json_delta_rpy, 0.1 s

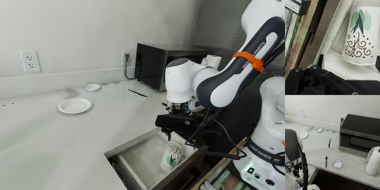R 221 226 -16, -16 -21 -96, 87 43 -24, 88. Camera -14 658 396, 70 -57 -42, -59 -80 11

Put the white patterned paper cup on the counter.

{"arm": {"position": {"x": 0.2, "y": 0.7, "z": -2.3}, "rotation": {"roll": -0.3, "pitch": 0.0, "yaw": 0.1}}}
